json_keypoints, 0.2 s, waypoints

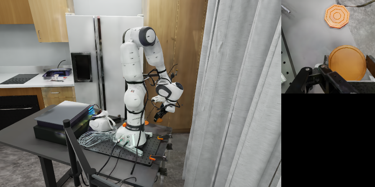R 83 255 73, -44 13 -89, 36 93 -4, 67. Camera 349 -938 769, -30 88 -37, 95 32 0
{"arm": {"points": [135.7, 239.7, 179.9, 67.3, 214.2, 75.2, 98.3, 295.6, 71.4]}}

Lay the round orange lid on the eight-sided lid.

{"arm": {"points": [120.8, 252.2, 173.5, 57.0, 248.1, 69.3, 72.5, 292.4, 68.6]}}
